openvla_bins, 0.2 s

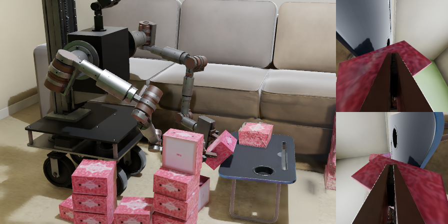R 214 203 1869, 98 12 18, -18 90 40, 0. L 264 140 2029, 71 37 -59, 15 -91 -39, 0. Camera 1142, 0 -94 -34

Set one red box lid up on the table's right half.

131 128 127 126 128 125 0 131 128 127 127 128 127 0
